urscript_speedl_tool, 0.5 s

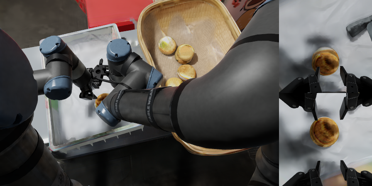R -91 776 386, -8 100 1, 10 0 100, 48. L -201 773 394, 23 97 -2, 10 0 100, 49. Camera 894, -1 89 45, 100 1 0

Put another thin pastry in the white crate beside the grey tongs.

speedl(in_tool([-0.026, 0.017, -0.044, 0.00, 0.00, 0.00]), a=5) # right
rq_move(116) # right
speedl(in_tool([-0.037, 0.017, -0.033, 0.00, 0.00, 0.00]), a=5) # left
rq_move(114) # left
